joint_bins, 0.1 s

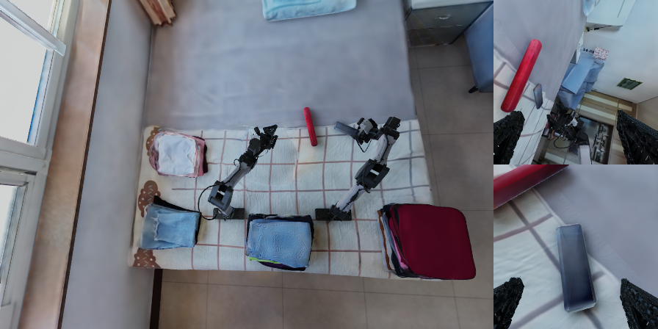R joints -31 132 112 -58 -44 -80, 482 -460 108, 49 51 -71, 78 -61 10, 93. L joints -30 101 64 23 12 -99, 445 11 235, 72 -66 -24, 31 -1 95, 93. Camera 3 -7 1459, 21 14 -97, 1 -99 -14

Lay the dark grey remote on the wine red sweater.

127 133 135 121 129 123 254 128 128 128 128 128 128 252
